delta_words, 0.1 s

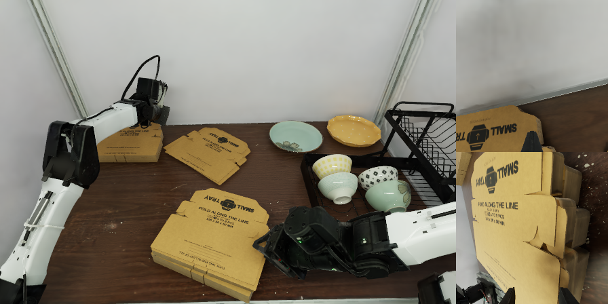R 67 563 328, -61 66 44, 64 74 -23, 39. L -272 547 877, -7 55 83, 94 30 -12, 0. Camera 654, -1 65 76, 100 2 0

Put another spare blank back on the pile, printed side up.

R right 18 up 5 near 4 tipnear 1 cw 1 tipright 2 open 1 L right 0
